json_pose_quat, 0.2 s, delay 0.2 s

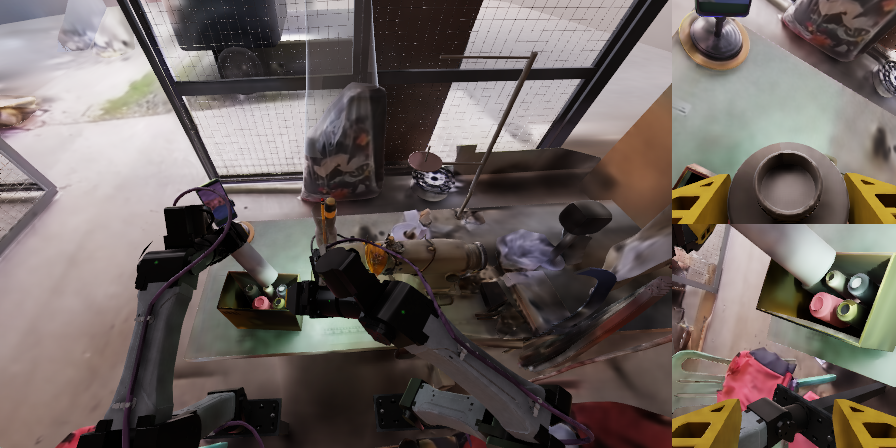R 180 41 671, 36 70 -62, 25 -71 -66, 41. L 352 234 654, 73 -5 -68, 34 -84 42, 53. Camera -59 -34 1196, 64 -1 -77, -3 -100 -2
{"right": {"position": [0.180, 0.041, 0.671], "rotation": [0.377, -0.898, -0.047, -0.220], "gripper": 0.041}, "left": {"position": [0.352, 0.234, 0.654], "rotation": [0.133, 0.882, 0.248, 0.378], "gripper": 0.053}}

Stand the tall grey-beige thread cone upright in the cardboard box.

{"left": {"position": [0.306, 0.246, 0.705], "rotation": [0.064, 0.843, 0.094, 0.525], "gripper": 0.013}}
